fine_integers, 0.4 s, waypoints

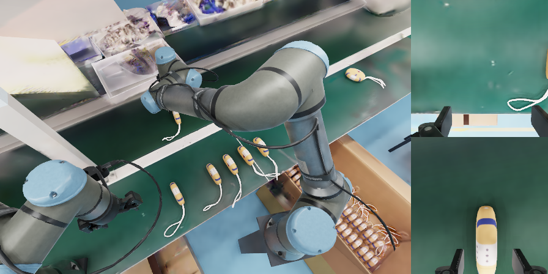R 632 -64 41, 0 0 -100, 17 -99 0, 55. L 141 130 200, 0 0 -100, 34 -94 0, 88. Camera 0 -92 822, 50 -10 -86, -19 -98 0
63172,-6413,4132,-31255,-2693,1,5486,14127,13035,20029,30913,5393,18,8760

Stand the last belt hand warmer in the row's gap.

62976,-6374,532,-31239,-2790,8,5524,14202,12979,20016,30969,5376,189,8741
